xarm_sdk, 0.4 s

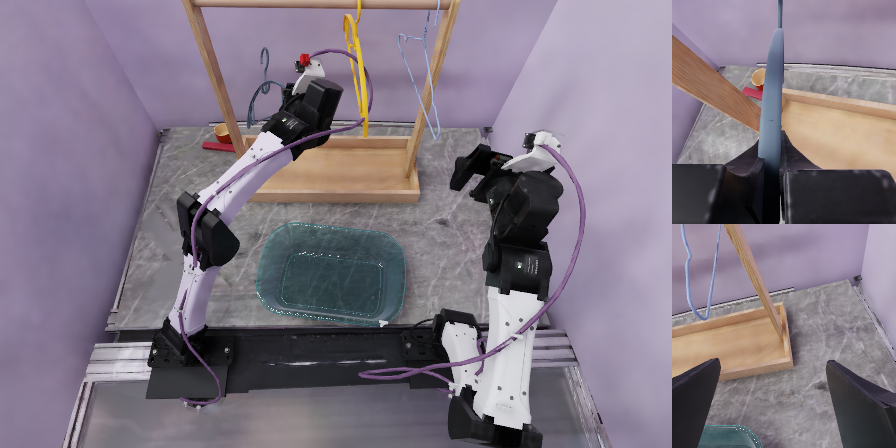R 253 -331 394, 99 -10 -11, -13 -97 -22, 87. L 498 71 318, 88 40 -24, 30 -89 -35, 6. Camera -195 -33 940, 51 -2 -86, -3 -100 1
right.set_servo_cartesian([253.5, -331.2, 393.5, -115.7, -75.6, -71.0])
right.set_gripper_position(850)
left.set_servo_cartesian([498.3, 71.1, 318.4, -124.7, -64.6, -33.7])
left.set_gripper_position(58)

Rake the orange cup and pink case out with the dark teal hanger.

right.set_servo_cartesian([253.4, -331.2, 393.6, -115.6, -75.6, -71.0])
left.set_servo_cartesian([430.6, 58.6, 351.4, -138.4, -71.6, -23.8])
left.set_gripper_position(0)
